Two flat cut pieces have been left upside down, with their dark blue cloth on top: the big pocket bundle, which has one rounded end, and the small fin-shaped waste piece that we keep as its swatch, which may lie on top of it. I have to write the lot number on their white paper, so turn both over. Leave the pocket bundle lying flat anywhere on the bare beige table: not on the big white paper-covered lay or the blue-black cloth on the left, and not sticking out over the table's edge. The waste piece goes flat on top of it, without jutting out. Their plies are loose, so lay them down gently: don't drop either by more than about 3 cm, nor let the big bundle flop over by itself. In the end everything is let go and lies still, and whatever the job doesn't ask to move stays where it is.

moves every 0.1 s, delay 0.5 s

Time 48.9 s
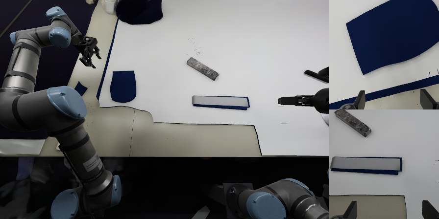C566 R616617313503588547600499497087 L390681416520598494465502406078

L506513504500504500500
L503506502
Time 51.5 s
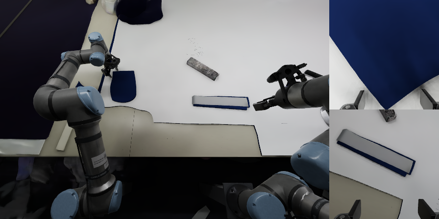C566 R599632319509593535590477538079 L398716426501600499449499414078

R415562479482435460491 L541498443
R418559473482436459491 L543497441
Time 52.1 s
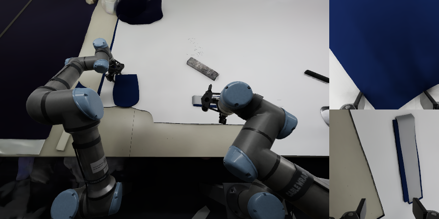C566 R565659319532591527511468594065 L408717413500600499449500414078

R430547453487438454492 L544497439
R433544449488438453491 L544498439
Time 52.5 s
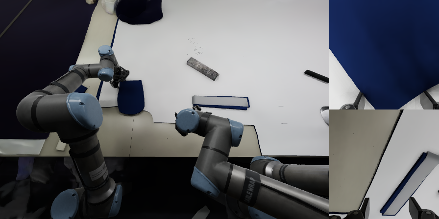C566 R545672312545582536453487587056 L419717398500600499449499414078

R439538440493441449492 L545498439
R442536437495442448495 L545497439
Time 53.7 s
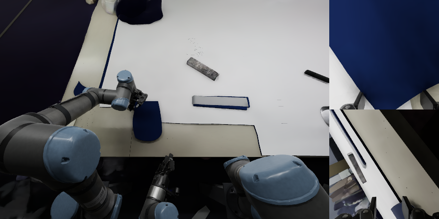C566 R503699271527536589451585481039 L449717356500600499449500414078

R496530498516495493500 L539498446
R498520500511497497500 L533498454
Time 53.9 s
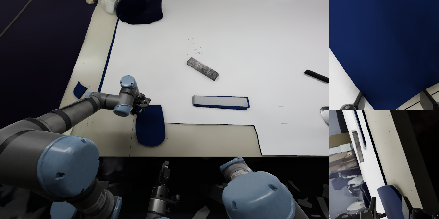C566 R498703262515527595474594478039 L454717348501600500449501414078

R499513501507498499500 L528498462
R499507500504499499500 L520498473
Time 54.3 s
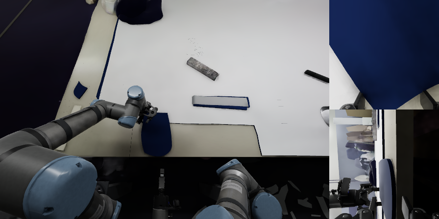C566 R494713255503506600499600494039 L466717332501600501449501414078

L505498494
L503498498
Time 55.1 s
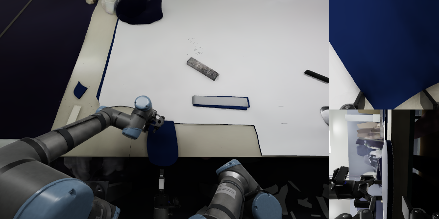C566 R493717256501500600500600500039 L474717322501600501449501414078

hold
hold
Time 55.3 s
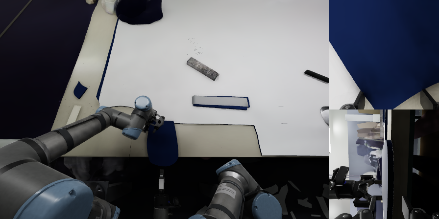C566 R493717256501500600500600500039 L474717322501600501449501414078

R500500503 L499498501
R500500506 L499496503
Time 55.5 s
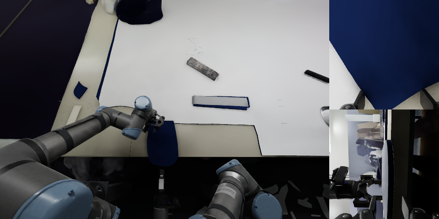C566 R493717256501500600501600500039 L474716322501600501449501414078

R500500514 L496485506
R499501521 L493475510499499501500
R499501528500500501493 L484463522499495501500
R499502532500500501493 L475456532499490501500
R499501530500500501489 L460458548499480501500
R500501528500500500489 L448463561499472500500
R500501521500500500494 L434473570500464500500
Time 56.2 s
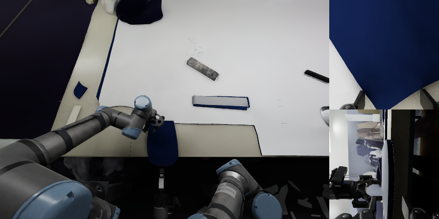C566 R493717257501500600501600500039 L473715323501600501449501414078

R500500515500500500495 L424482577500459500500
R500500510500500500473 L415491577500455500500
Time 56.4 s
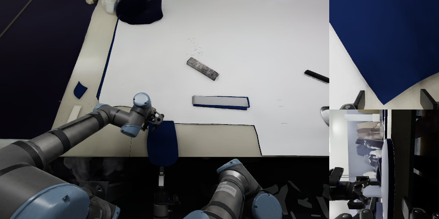C566 R493717260501500600500600500039 L472712324501600500450501413078

R500500506500500500473 L409496576500454500500
R500500503500500500474 L403498572499453500506
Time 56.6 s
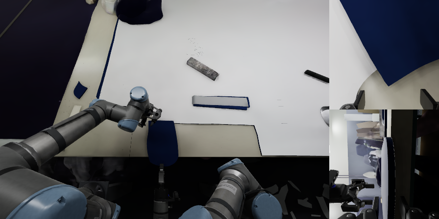C566 R493717264501500600500600500032 L468706329500600500456500410078

R500500502500500500475 L399500568499453500505
R500500501500500500489 L394500562499454500506
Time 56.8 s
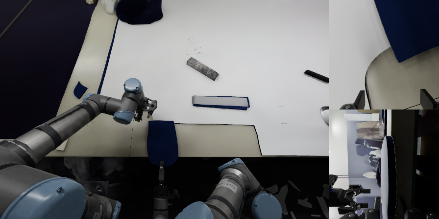C566 R493717266501500600500600500028 L461702338500600500469500405078

L391501557500454500507
L388501550500455500505
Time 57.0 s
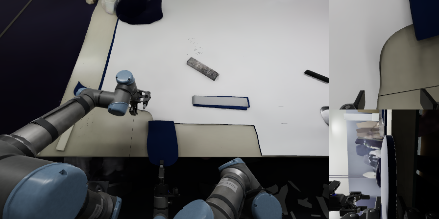C566 R493717268501500600500600500026 L449701349500600500492500400078

L386501545500455500500
R500496500 L384501539500456500500
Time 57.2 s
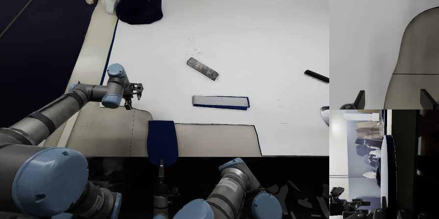C566 R493717268501500600500600500008 L440701356500600500506500400078

R500492500 L382501534500456500500
R500483500 L381502527500456500500
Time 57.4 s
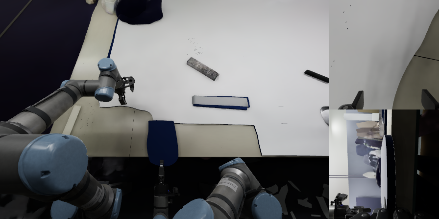C566 R493717268501500600500600500004 L425700365500600500530500405084

R500474500 L379502522500456500500
R500473500 L379504516500457500500
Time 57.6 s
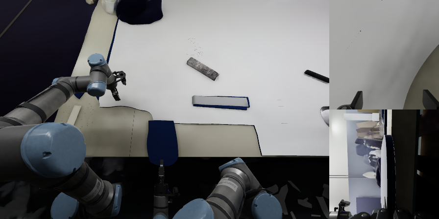C566 R493717268501500600500600500004 L411700371500600500547500412084

R500475500 L378507511500458500500
R500482500 L386510505500461500500
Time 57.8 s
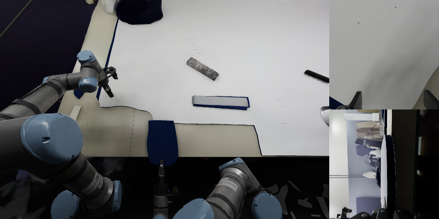C566 R493717268501500600500600500004 L401700375500600500559500419086

R500489500 L393512501500464500500
R501494500 L414512499499471500500
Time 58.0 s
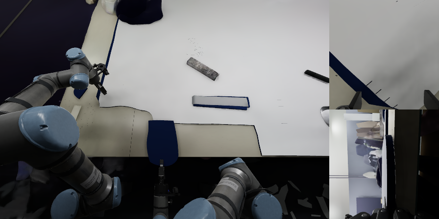C566 R493715268501500600500600500004 L384701379500600500576500435086

R501497500 L433511498499477499500
L456508498499485499500
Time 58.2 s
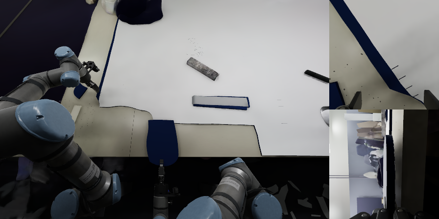C566 R493712268501500600500600500004 L373701381500600500584500446086

L473506499500491499500
L485504500500495500500
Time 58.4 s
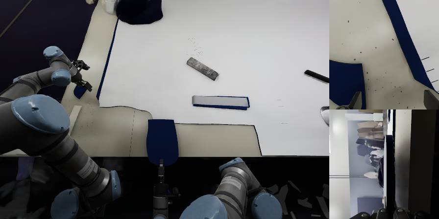C566 R493710268501500600500600500004 L359702382500600501592500461086

L493502500
L496502500
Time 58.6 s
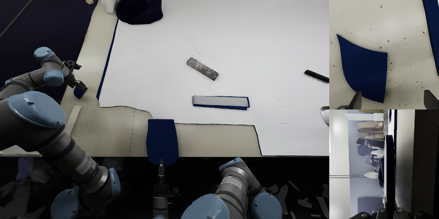C566 R493709269501500600500600500004 L348703382500600500596500473086

L497501500
L498501500
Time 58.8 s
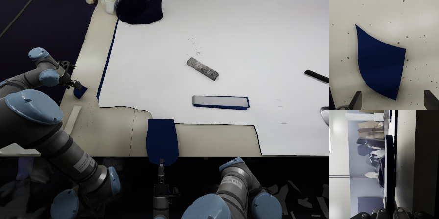C566 R493708269501500600500600500004 L341704382500600500598500481086

hold
hold
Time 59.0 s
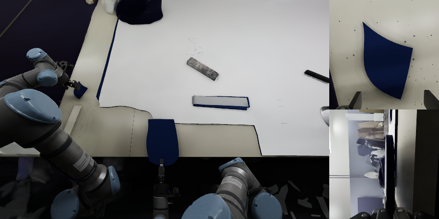C566 R493708269501500600500600500004 L340704381500600500598500482086

hold
hold
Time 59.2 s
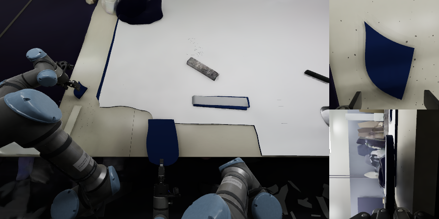C566 R493708269501500600500600500004 L339704381500600500599500483086

hold
hold
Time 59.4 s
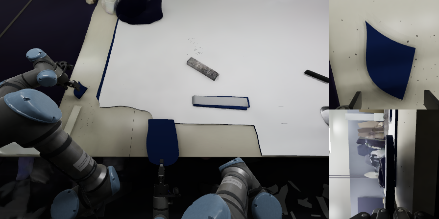C566 R493708269501500600500600500004 L339705381500600500599500483086

R498492500497501503496 L500505500
R496485501495501505496 L500511500
R491464503487503512496 L500523500
R487446505481504519496 L500533499500501500500
R479425510473506527496 L500539500
R472410514467508533496 L500541502
R462402521462509537496 L501535504
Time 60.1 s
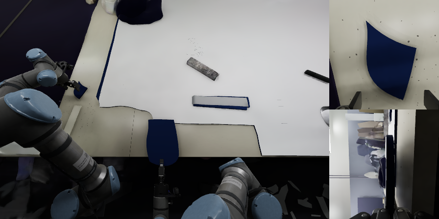C566 R493708268501500600500600500004 L339705382500600500599500484086

R454397526460509540496 L501528506
R444399533457509543496 L502519506
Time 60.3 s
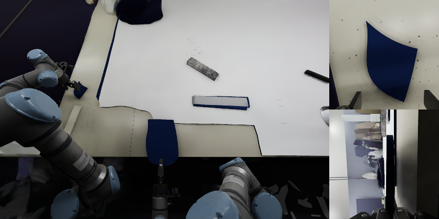C566 R492705269502504600496600496004 L338707382500600500599500483086

R437402538456509545496 L503512506
R432411544455510546496 L502506505500501500460
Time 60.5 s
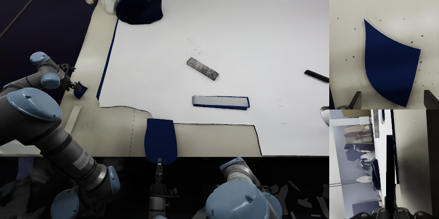C566 R489695270504518598482597483004 L338712382500600500599500483086

R427418548455510548496 L502503504500500500460
R426433552454510548496 L501501503500500500460
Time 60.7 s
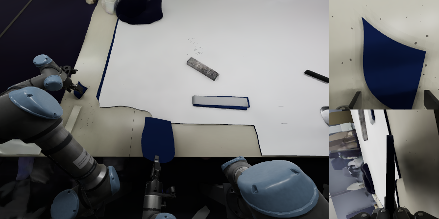C566 R484684272504535594467589469004 L338717382500600500599500483086

R425445554454510549496 L501501502
R430463555454510549496 L501500501500500500460
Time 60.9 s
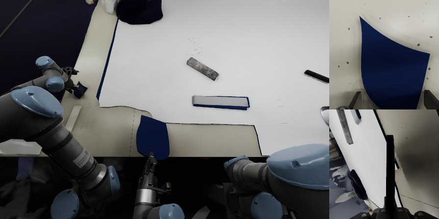C566 R478673276501551586451575456004 L338719383500600500599500483086

R434480556454510549496 L501501500500500499460
R444500553454510549496 L501498500500500499460
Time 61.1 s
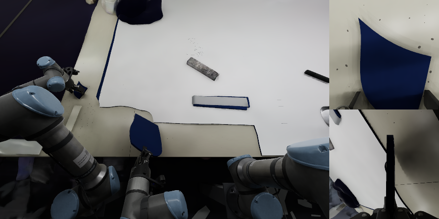C566 R472665279496563577439560448004 L338719383500600500598500483086

R453516551453511549496 L501495500500500499460
R467536546453511549496 L501488500
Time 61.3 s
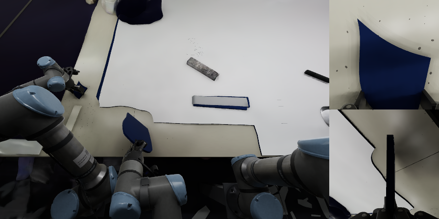C566 R461656287483578561424529441004 L338719384500600500598500483073

R479551541453511549496 L500481500
R493564534455510546496 L499471500
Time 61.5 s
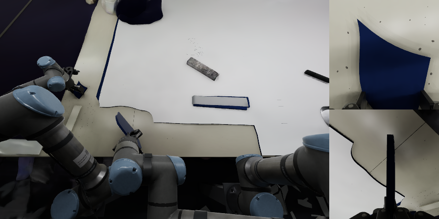C566 R452653293469583546419501442004 L338719384500600500598500483073

R504572528458510544496 L499464500
R510569520465508536496 L499462500
